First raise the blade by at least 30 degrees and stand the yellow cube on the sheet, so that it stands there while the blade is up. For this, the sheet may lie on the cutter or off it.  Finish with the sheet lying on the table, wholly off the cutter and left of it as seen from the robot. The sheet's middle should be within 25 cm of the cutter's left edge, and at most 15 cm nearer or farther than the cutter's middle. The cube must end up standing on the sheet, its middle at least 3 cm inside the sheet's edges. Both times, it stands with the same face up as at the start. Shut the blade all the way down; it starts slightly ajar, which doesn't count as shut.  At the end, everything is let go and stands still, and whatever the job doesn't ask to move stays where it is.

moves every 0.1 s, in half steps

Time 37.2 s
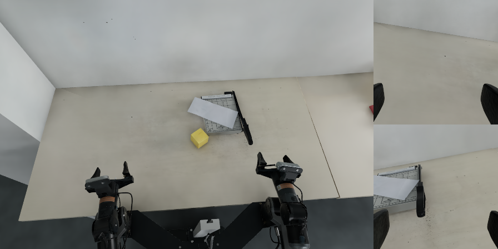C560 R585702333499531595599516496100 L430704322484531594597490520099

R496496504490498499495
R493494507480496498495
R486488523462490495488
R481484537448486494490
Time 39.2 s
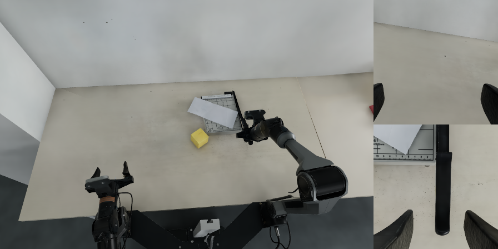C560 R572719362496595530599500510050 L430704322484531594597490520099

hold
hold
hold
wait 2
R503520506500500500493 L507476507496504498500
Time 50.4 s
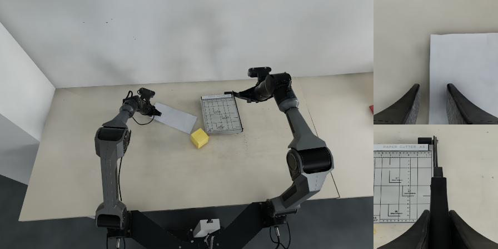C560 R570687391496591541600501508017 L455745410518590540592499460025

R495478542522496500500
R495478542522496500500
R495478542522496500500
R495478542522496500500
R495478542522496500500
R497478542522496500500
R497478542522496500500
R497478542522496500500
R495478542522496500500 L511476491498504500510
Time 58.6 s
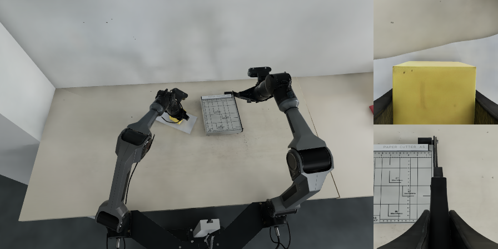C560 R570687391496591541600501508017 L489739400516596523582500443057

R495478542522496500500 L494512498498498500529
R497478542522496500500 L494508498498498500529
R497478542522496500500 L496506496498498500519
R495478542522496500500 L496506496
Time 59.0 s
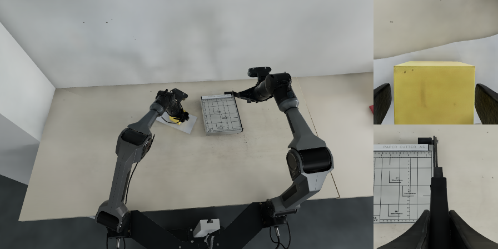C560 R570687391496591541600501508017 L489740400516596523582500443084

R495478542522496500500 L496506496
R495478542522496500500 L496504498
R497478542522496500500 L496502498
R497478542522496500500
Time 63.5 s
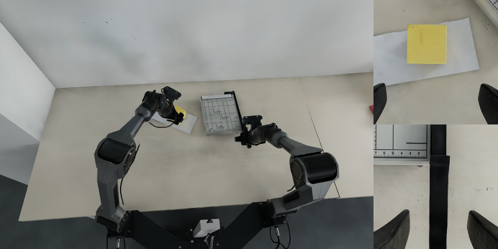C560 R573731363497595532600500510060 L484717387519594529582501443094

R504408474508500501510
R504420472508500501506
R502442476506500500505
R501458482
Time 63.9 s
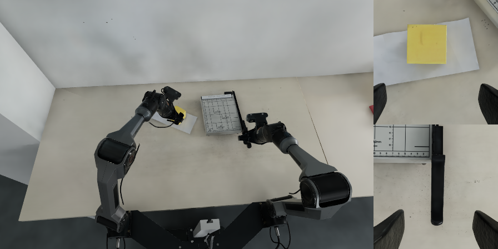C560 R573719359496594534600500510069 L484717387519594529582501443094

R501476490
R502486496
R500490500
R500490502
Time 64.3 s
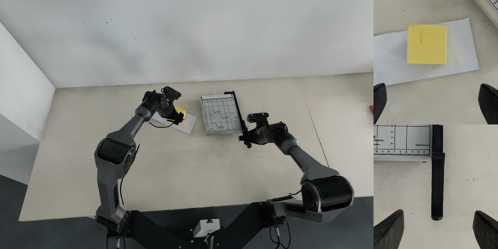C560 R573718359496594534600500510069 L484717387519594529582501443094

R500490502
R500492502
R500494500
R502496500
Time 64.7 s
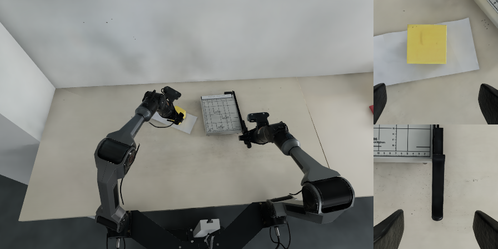C560 R573717359496593535600500510069 L484717387519594529582501443094

hold
hold
hold
hold
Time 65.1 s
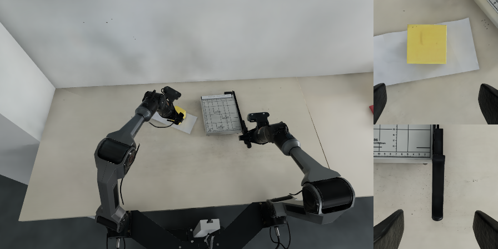C560 R573716359496593536600500510069 L484717387519594529582501443094

hold
hold
hold
hold
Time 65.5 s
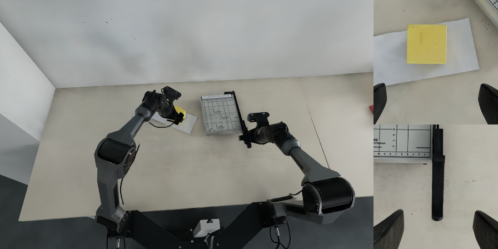C560 R573716359496593536600500510069 L484717387519594529582501443094

hold
hold
hold
hold
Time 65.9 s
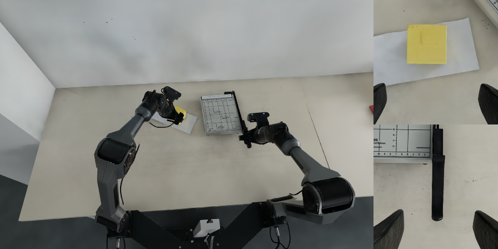C560 R573716359496593536600500510069 L484717387519594529582501443094

done
